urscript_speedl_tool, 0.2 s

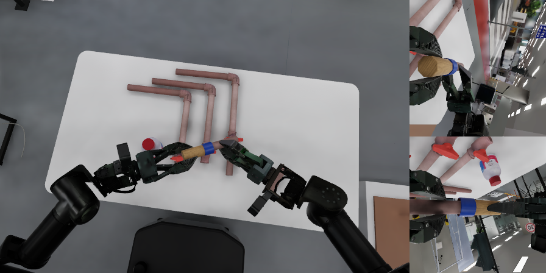R 55 771 137, -80 14 58, 8 -94 34, 25. L -37 753 106, 93 20 31, 37 -30 -88, 32. Camera 964, 0 98 21, 100 0 0

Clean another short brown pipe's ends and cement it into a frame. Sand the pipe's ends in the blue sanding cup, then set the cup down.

speedl(in_tool([0.000, 0.000, 0.000, 0.00, 0.00, 0.00]), a=5) # right
rq_move(255) # right
speedl(in_tool([0.002, -0.001, -0.004, 0.00, 0.00, -1.70]), a=5) # left
rq_move(255) # left
